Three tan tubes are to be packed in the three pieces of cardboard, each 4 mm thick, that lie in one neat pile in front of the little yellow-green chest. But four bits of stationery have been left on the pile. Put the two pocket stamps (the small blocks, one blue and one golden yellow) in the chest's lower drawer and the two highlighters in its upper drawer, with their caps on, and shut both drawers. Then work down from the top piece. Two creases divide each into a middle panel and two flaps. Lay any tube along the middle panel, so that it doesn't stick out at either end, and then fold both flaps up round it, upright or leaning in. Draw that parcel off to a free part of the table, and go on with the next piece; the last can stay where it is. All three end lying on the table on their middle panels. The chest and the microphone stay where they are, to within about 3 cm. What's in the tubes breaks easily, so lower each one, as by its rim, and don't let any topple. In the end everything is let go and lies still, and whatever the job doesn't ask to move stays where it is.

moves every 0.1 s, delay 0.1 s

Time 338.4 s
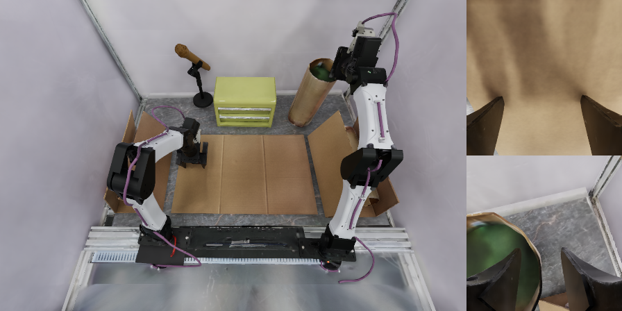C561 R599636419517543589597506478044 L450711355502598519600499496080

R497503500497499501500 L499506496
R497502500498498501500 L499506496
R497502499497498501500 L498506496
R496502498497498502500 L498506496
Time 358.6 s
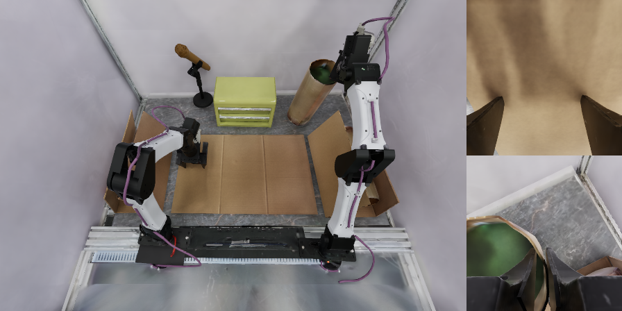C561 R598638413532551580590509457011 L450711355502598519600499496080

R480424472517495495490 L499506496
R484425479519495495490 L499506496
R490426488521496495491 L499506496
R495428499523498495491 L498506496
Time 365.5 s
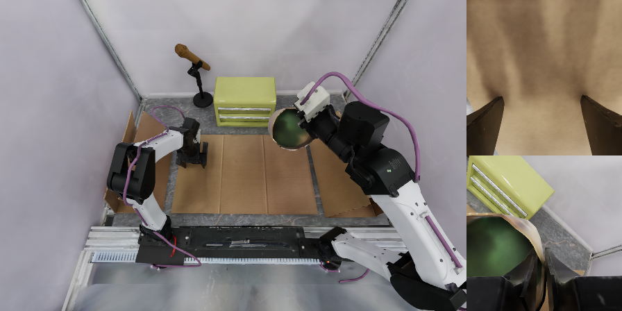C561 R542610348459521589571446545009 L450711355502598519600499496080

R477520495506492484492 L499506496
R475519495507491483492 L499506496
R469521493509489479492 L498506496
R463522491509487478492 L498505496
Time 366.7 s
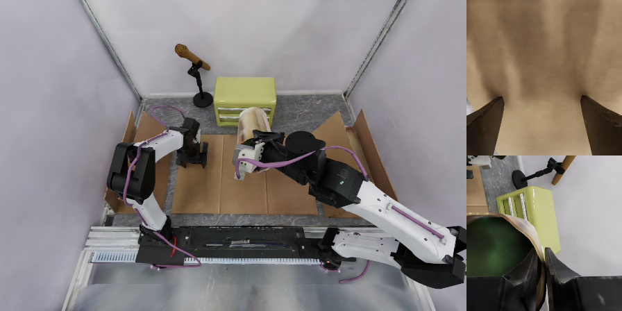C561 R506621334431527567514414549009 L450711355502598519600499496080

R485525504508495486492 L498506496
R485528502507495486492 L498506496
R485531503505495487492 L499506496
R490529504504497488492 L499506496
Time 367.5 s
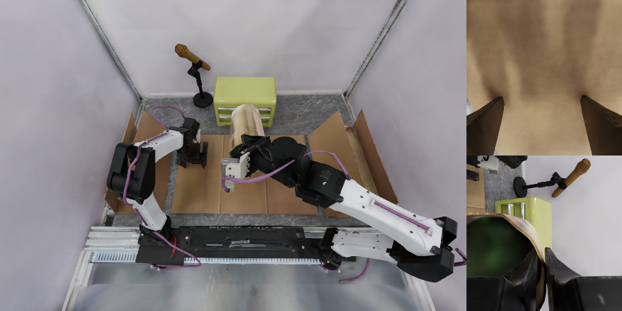C561 R501625334428529563502410544009 L450711355502598519600499496080

R501530506501500491492 L498505496
R501529506501500492492 L498506496
R501525505501500492492 L498506496
R502521505501500493492 L499506496
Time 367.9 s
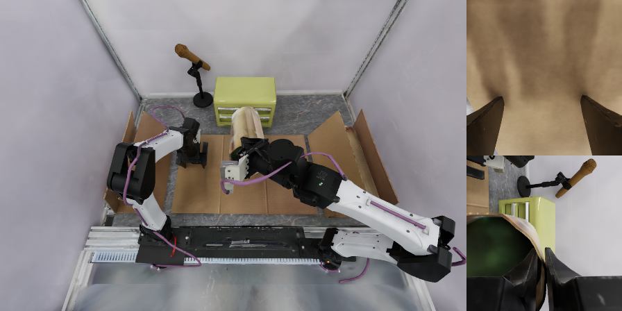C561 R500629334428531563501411545009 L450711355502598519600499496080

R502518505502501493492 L499506496
R502518506501501493492 L499505496
R503518506501501493492 L499506496
R503519506501501493492 L499506496
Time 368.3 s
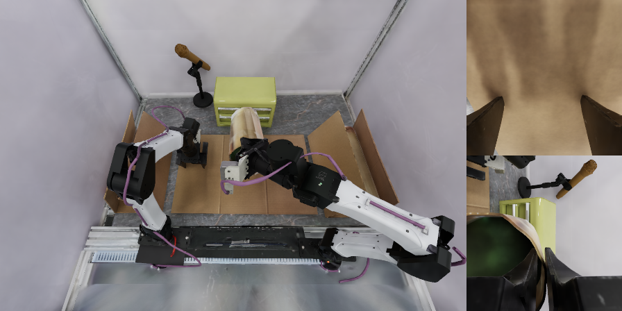C561 R500629334428531562500410544009 L450711355502598519600499496080

R503518505501501493492 L499506496
R502514504501501495492 L498506496
R502507503501501497492 L498506496
R502501503 L498506496
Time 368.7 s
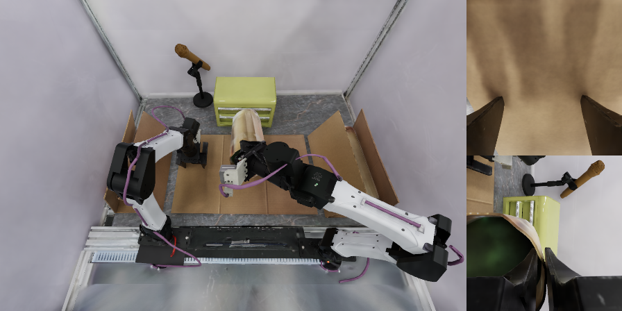C561 R500634334429535562495410544009 L450711355502598519600499496080

R502498503 L499505496
R502498502 L499506496
R502499502 L499506496
R503499502 L499506496
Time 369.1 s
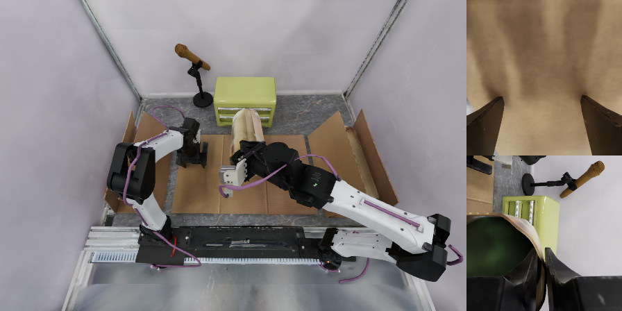C561 R500633334429534562495410543009 L450711355502598519600499496080

R502500501 L499506496
L499506496
L498506496
L498505496
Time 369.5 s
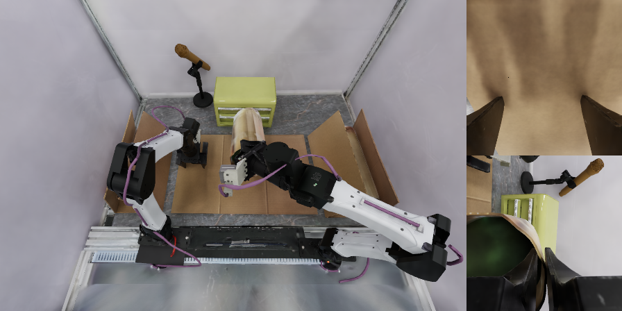C561 R500633335430534563495410543009 L450711355502598519600499496080

L499506496
L499506496
R500506502500499501492 L499506496
R500512504500498501492 L498506496
R499522507500496502492 L499506496
R497527508501493502492 L499505496
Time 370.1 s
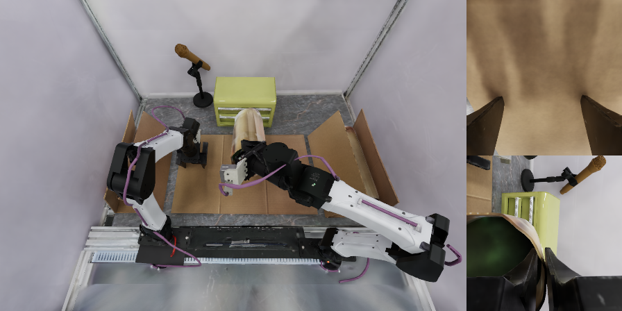C561 R502638337432535564495410544009 L450711355502598519600499496080

R494525504502491503492 L499506496
R491520500504491504492 L498506496
R489514496505492505492 L498506496
R488512495506493505492 L499506496
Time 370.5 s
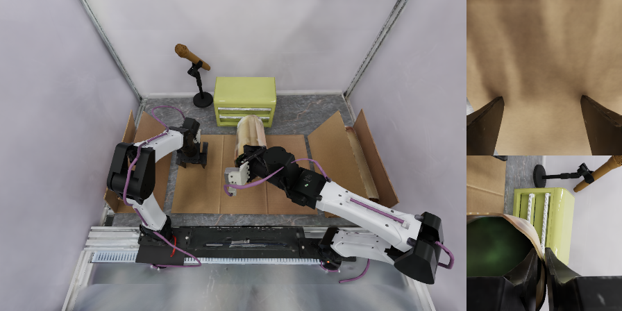C561 R503650339430536562493411544009 L450711355502598519600499496080

R490511495506494505492 L499506496
R490514494506494504492 L499506496
R490520486508494502492 L499506496
R490526478509495500492 L499506496
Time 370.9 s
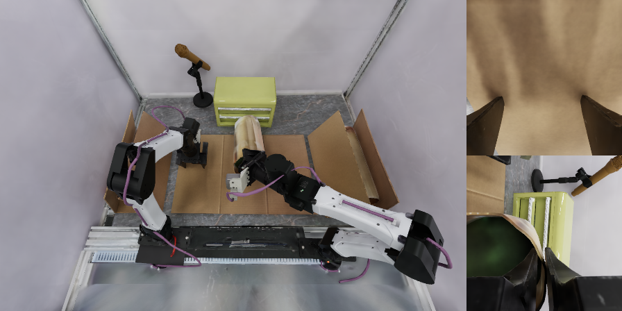C561 R502655339428530563495408538009 L450711355502598519600499496080

R490530471512495498492 L498506496
R490530466512496498492 L498506496
R491531466513496498492 L498506496
R491530467513496498492 L499506496
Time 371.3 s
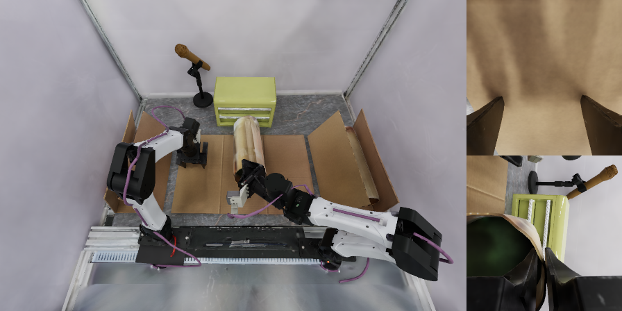C561 R501665331428524565490404524009 L450711355502598519600499496080

R490532469514496498492 L499506496
R491530472514497498492 L499506496
R492520479510497500492 L499506496
R493515482508497501492 L499506496
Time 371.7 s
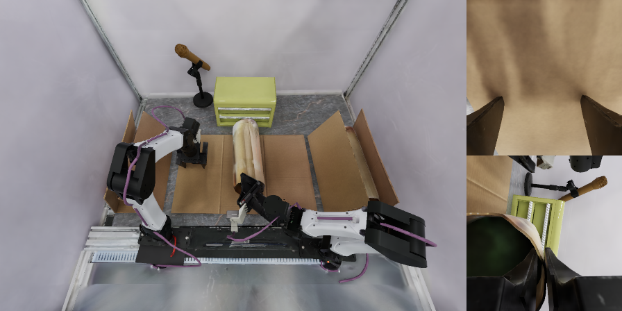C561 R500676323428518567484402510009 L450711355502598519600499496080

R494512484507497502492 L499506496
R494513484507497501492 L498506496
R494513485507496499492 L498506496
R494510486506496500492 L498506496
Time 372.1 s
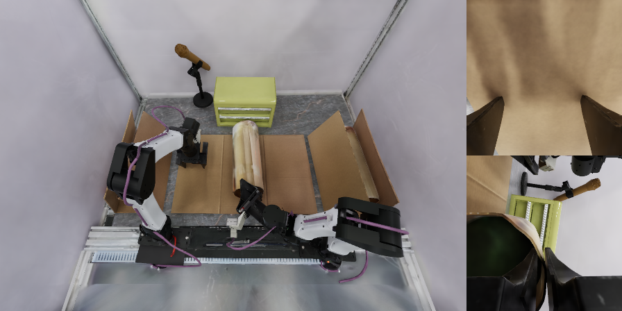C561 R500680321428513569485401503009 L450711355502598519600499496080

R494508487505496500492 L499506496
R494507488505496499492 L499506496
R495505489504496499492 L499506496
R495505489504496499492 L499506496
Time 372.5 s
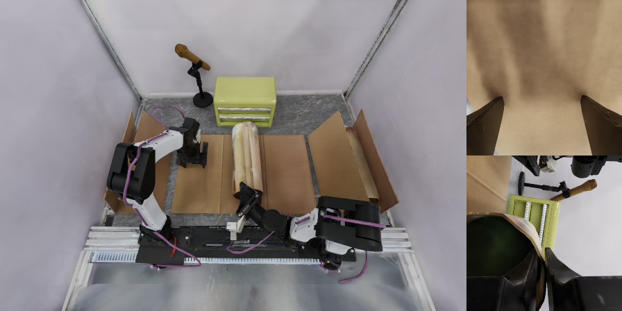C561 R500683319428510569485401499009 L450711355502598519600499496080

R495507489504496498492 L499506496
R495508489505496498492 L499506496
R496506490504497498492 L498506496
R496502492503497499492 L498506496
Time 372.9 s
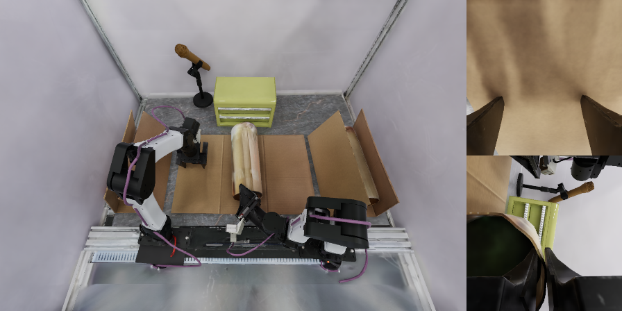C561 R499685318428509569484401496009 L450711355502598519600499496080

R497501492501497500492 L498506496
R496501492501496499492 L499506496
R496501492501496499492 L499506496
R496501492501496499492 L499506496
R496501493501496500492 L499506496
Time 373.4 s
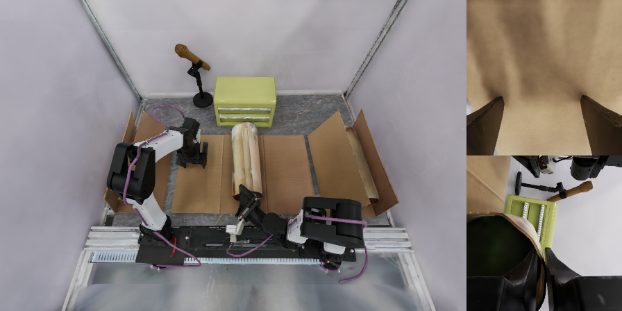C561 R499685318428508569484401495009 L450711355502598519600499496080

R497501494500497500492 L499506496
R497501496 L499506496
R497501497 L498506496
R498501497 L498506496
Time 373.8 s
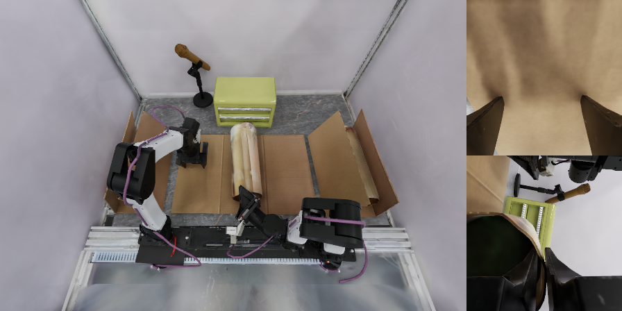C561 R499685317428508568483402494009 L450711355502598519600499496080

R498501498 L498506496
L499506496
L499506496
L499505496
L499506496
R499502500 L498497493497499501500
R499504500497499499492 L497488490495499501500
R499504500496499500492 L499480488494500500500
R499504500496499500492 L501471488494500498500
R499504500497499499532 L492467494494500495500
R499504500497499498532 L483463506497499490500
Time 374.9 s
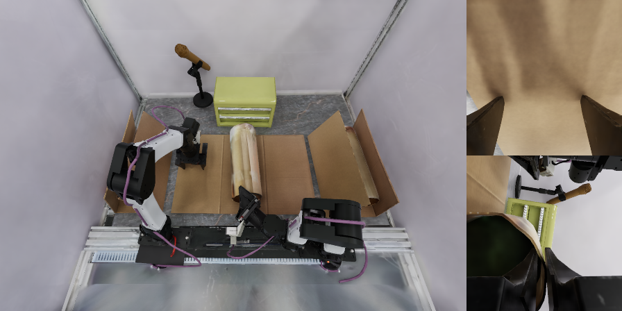C561 R499685317427508568485401496012 L449710351501599513600500495080

R499504500498499498528 L474475511497498488500
R501507502497500496500 L468488509496498488500
R505511498497503494500 L481493503497500491500
R509514494497506493500 L496493501498502493500
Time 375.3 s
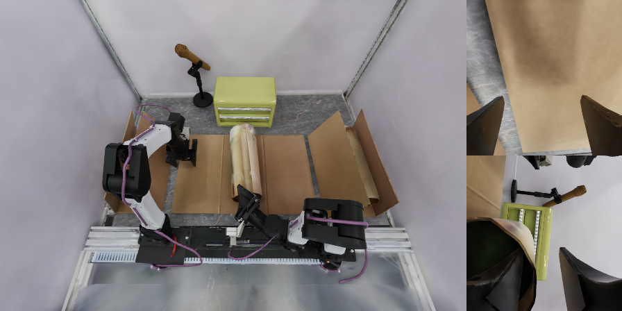C561 R498682316425505566489401495040 L438708354507599509600493501080

R509515483497506492505 L506489501500503494500
R509516475498506492505 L508487502501502495500
R510520470498504489508 L507487502501501495500
R511525470498504485505 L506487502501501496500
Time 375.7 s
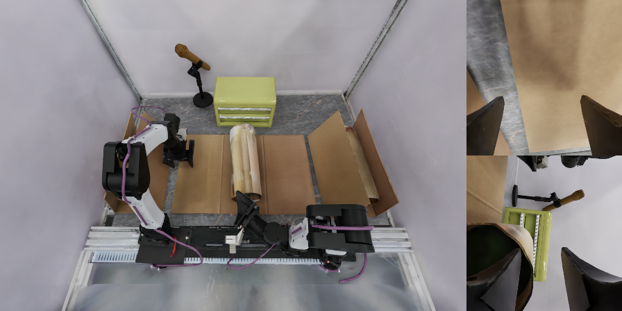C561 R496682306423505564489401495046 L438709354509599508600491499080

R513513480499505485500 L506487503501501496500
R513497488500506487500 L504488504502500497500
R516481500500509489500 L502491504
R516475506500510490500 L501494502
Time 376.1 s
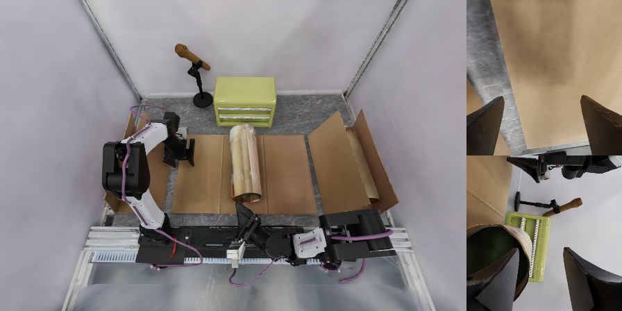C561 R498677299422508563487401496049 L440707354512599508599488498080

R512488507501510489500 L500496501
R519507508496512488500 L500496502
R528525508490515488500 L499498502
R538526508485518491507
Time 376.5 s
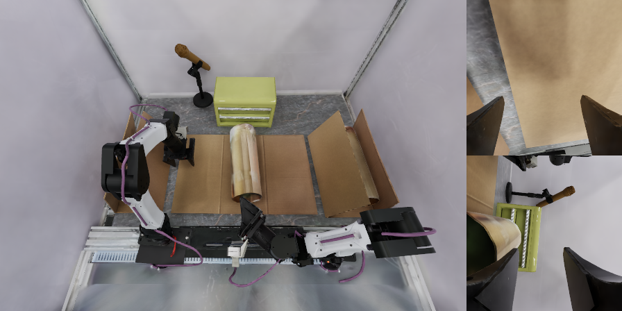C561 R501671300427510567487401500049 L440705354513599509599487498080

R544520509483521496507
R545518509482522499508
R544517510482522500500
R545517510481522500506
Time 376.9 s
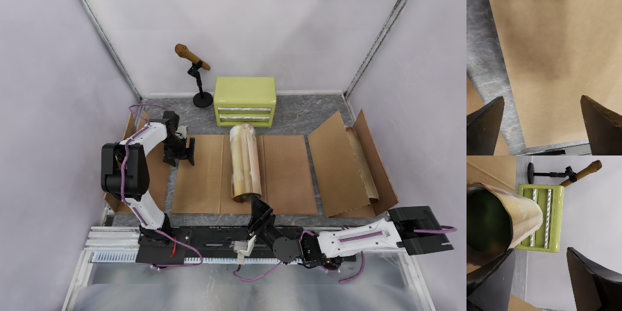C561 R511671301435518574496402521059 L440705354513599509599487498080

R547516510481522500500
R548516509481522500506
R551517510481523499500
R553518511481523498506
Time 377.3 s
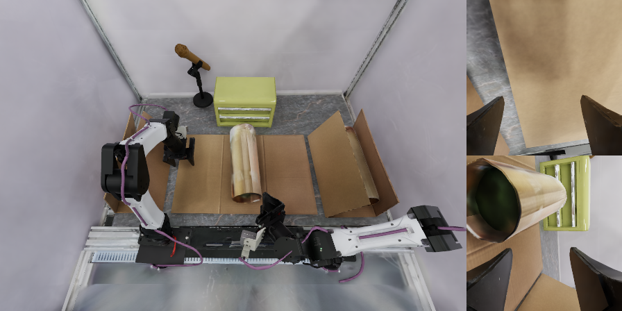C561 R520673302443529577510410542065 L440705354513599509599487498080

R555516512481524498500
R555515511481524499506
R553515509480522499500
R551516507479520499505
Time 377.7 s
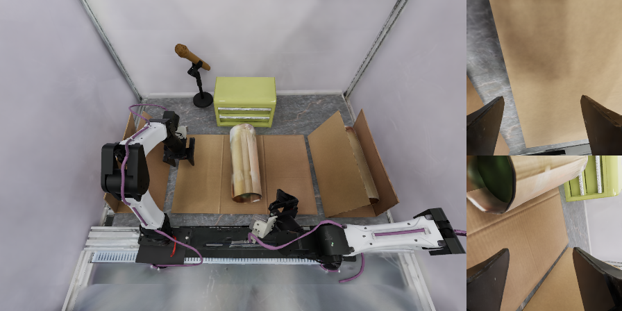C561 R531674305456541580528422556072 L440705354513599509599487498080

R549516506478519499500
R545517505477518500505
R541517505477517500500
R538517507477516500500
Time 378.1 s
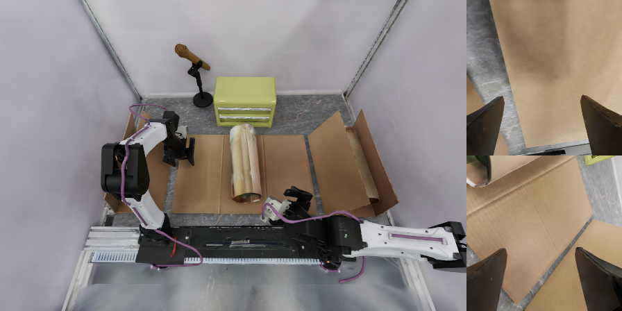C561 R542676309466553577546438563077 L440705354513599509599487498080

R535517508477515500500
R533516510478515500500
R530515511479514501500
R526516512479513500500
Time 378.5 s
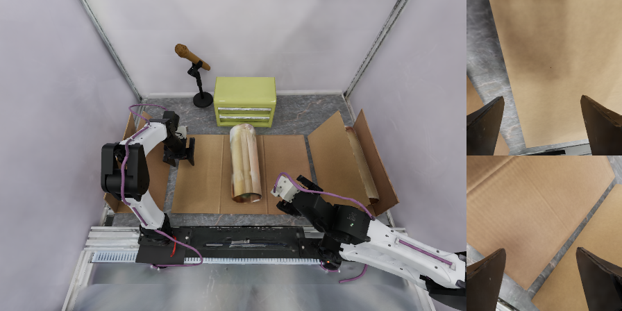C561 R552680315476565572564454562077 L440705354513599509599487498080

R524518513478513500500
R521518515478513501500
R520518516478513502500
R518517518479514504500
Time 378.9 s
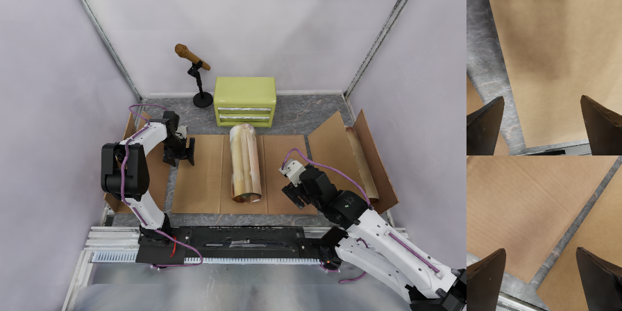C561 R560685321487577562577469556077 L440705354513599509599487498080

R516516519480514505500
R515516520481515505500
R514517520480515506500
R514515520480517507500
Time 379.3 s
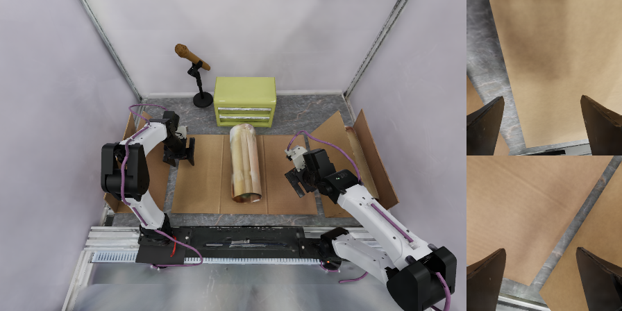C561 R564691330492587549586482547077 L440705354513599509599487498080

R514517520480518507500
R513518518479519507500
R512520516478519508500
R511520515477520508500
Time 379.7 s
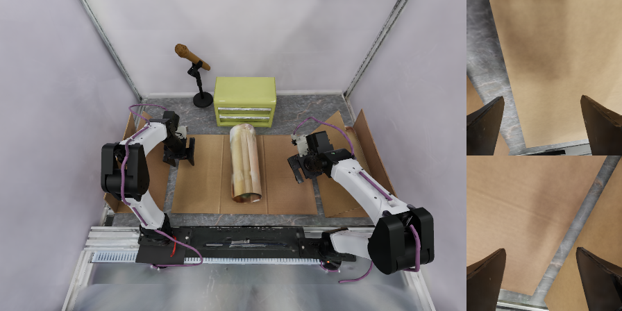C561 R567695340492593537594495532077 L440705354513599509599487498080

R512521511476520508500
R509516500479515506500
R508514496481514505500
R508511494482512504500
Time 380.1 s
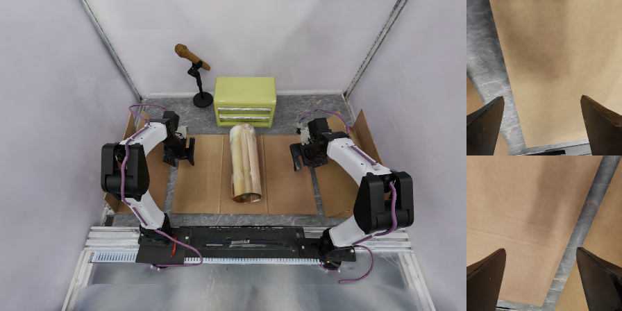C561 R569701348490596527598506517077 L440705354513599509599487498080

R508510497482512504500
R510511496482511503500
R508509488484508502500
R507507486485507501500
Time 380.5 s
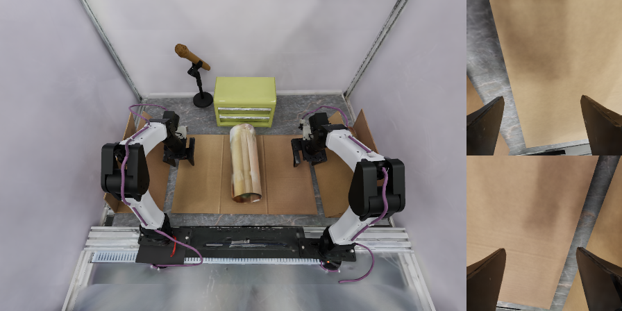C561 R570703353488597521599510508077 L440705354513599509599487498080

R507506486486506501500
R508507489487506501500
R509509489486506501500
R509509488486506501500
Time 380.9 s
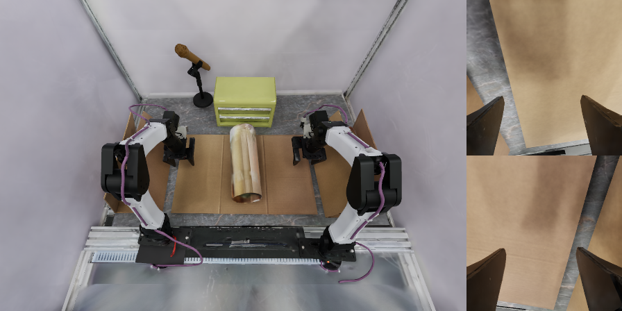C561 R570704355488597520599512504077 L440705354513599509599487498080

R508507487487505501500
R507505485488504500500
R507504482488503500500
R506503482488503500500
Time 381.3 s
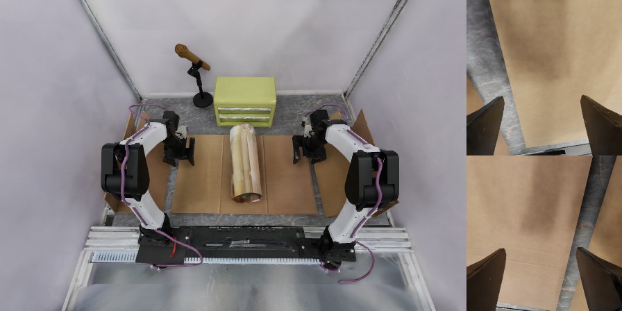C561 R571704356487597518599513501077 L440705354513599509599487498080

R507504482488503500500
R507505481488502500500
R506505482489502499500
R503503483491501499500
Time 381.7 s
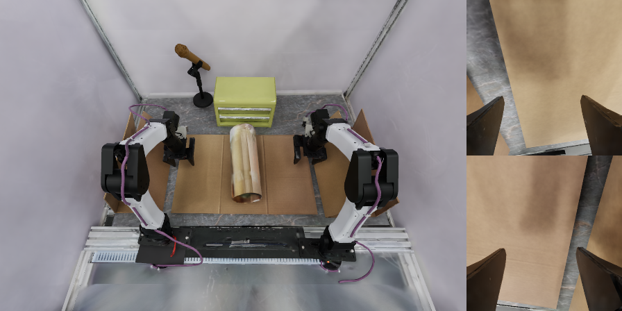C561 R572705355487598514599513498077 L440705354513599509599487498080

R501500486494500499500
R501499491496500500500
R501499495
R501499498
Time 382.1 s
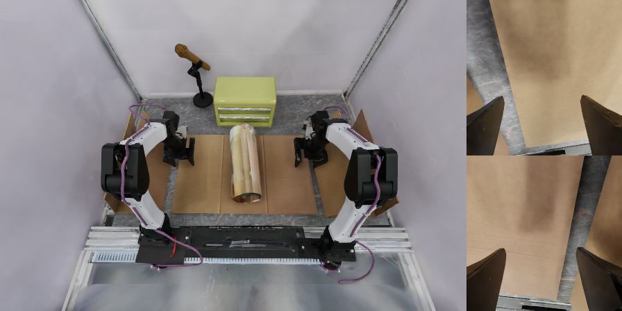C561 R572705352488599508599513497077 L440705354513599509599487498080

hold
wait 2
R498505500 L501504498
R495510498 L502508497
R495510498 L502508497
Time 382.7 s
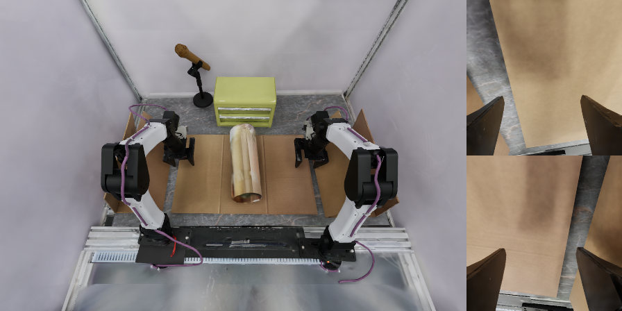C561 R573705352488599508599513497077 L440706354513599509599487498080

R495515497 L501510498
R496517496 L501509500
R496517495 L502510500
R496517495 L502510499
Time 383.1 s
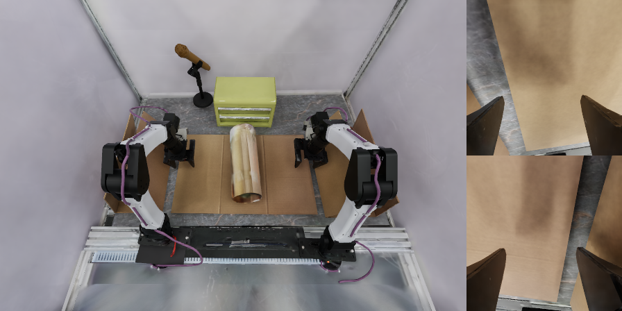C561 R572707352488599510599513497077 L440708353513599509599487498080

R496517495 L502511500
R496517495 L502511500
R496517495 L501511500
R497516495 L502511500
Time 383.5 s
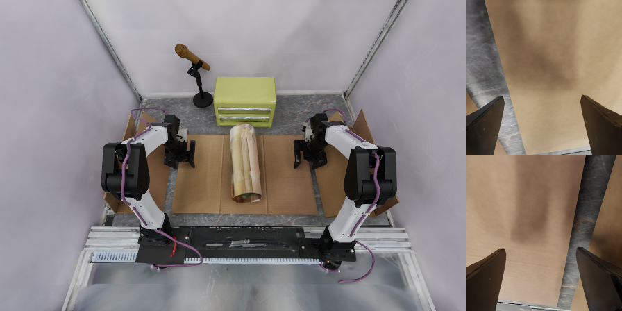C561 R572709352488599510599513496077 L440710353513599509599487498080

R497515495 L502510499
R496513495 L501508499
R496512494 L501506499
R497511494 L502505499
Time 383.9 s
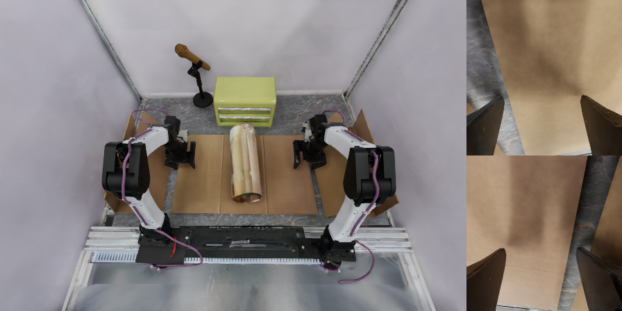C561 R572711353487599510599513496077 L440711353513599509599487498080

R497511493 L502505499
R497510493 L501505499
R497510493 L501505498
R497508494 L501504498
